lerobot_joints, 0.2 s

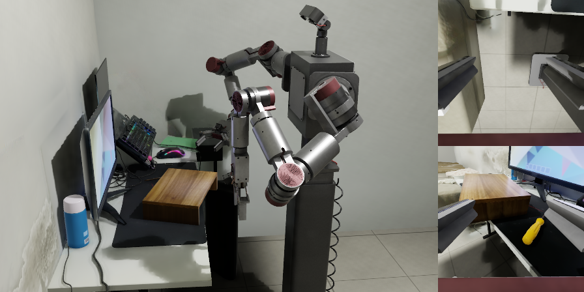R joints -43 38 -30 -105 100 -55 -45, 366 -196 128, 61 75 -25, 79 -61 8, 83. L joints 35 46 -66 -113 -81 130 -69, 315 472 159, -1 0 -100, 1 -100 0, 83. Camera 520 1773 856, -10 -93 -34, -99 11 0
{"right_j1.pos": -43.1, "right_j2.pos": 38.4, "right_j3.pos": -29.8, "right_j4.pos": -104.6, "right_j5.pos": 100.1, "right_j6.pos": -55.1, "right_j7.pos": -45.0, "right_grip.pos": 100, "left_j1.pos": 35.4, "left_j2.pos": 46.5, "left_j3.pos": -66.0, "left_j4.pos": -113.0, "left_j5.pos": -80.6, "left_j6.pos": 130.5, "left_j7.pos": -68.5, "left_grip.pos": 100}

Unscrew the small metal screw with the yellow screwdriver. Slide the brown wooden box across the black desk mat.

{"right_j1.pos": -52.4, "right_j2.pos": 41.8, "right_j3.pos": -27.0, "right_j4.pos": -104.0, "right_j5.pos": 101.1, "right_j6.pos": -64.3, "right_j7.pos": -48.0, "right_grip.pos": 100, "left_j1.pos": 35.4, "left_j2.pos": 46.5, "left_j3.pos": -66.0, "left_j4.pos": -113.0, "left_j5.pos": -80.6, "left_j6.pos": 130.5, "left_j7.pos": -68.5, "left_grip.pos": 100}
